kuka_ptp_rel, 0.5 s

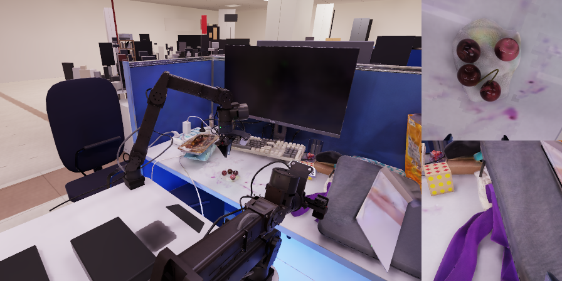R joints 1 5 4 -11 1 1, 244 -293 138, 96 3 -27, 3 -100 0, 88. L joints -32 111 95 -68 0 34, 319 83 108, 2 -9 -100, -93 -36 1, 31. Camera -362 -522 554, 64 66 -39, 72 -70 0

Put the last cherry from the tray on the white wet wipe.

END
